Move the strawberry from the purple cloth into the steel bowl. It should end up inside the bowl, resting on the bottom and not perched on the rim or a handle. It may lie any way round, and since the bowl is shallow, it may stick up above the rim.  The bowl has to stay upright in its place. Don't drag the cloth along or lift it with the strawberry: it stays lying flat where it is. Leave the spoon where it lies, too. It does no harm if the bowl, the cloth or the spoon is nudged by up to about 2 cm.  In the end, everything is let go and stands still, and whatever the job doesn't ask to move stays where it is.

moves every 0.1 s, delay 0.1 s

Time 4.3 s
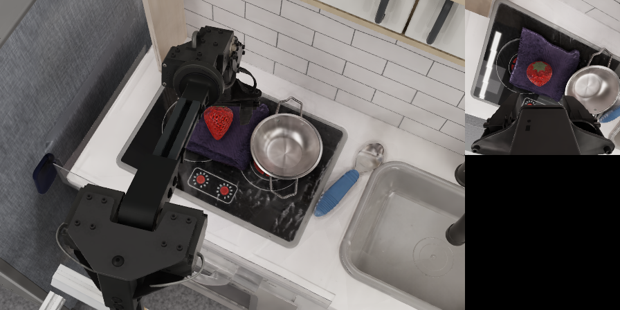C567 R495692350502600501400502493056

R498504506
hold
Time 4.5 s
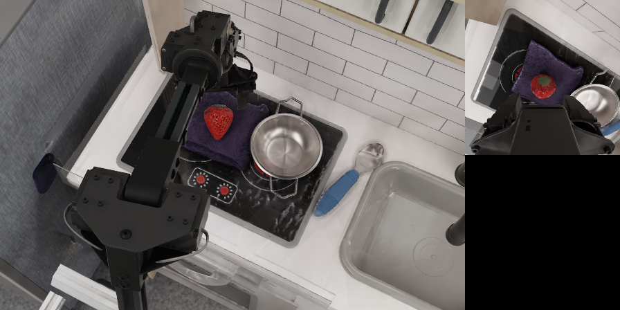C567 R494693351502600500400502490056

hold
hold
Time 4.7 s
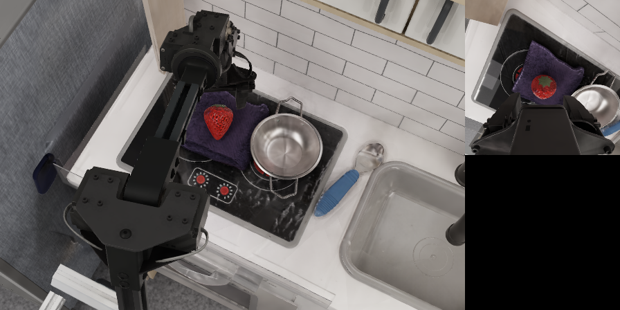C567 R494693351502600500400502490056

hold
hold
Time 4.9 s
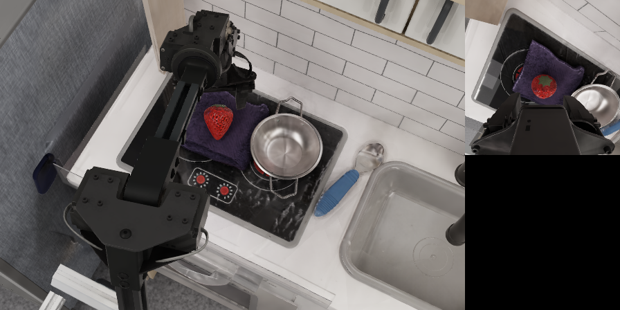C567 R494693351502600500400502490056

R503512498500506501500
R506523497500511501500
R503528497500507500500
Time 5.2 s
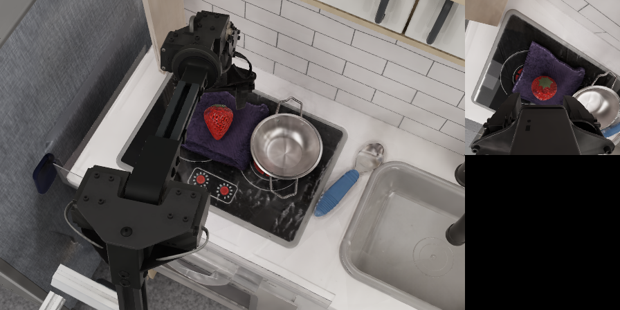C567 R494695352501600502400502494056

R502528496499503500500
R501522497
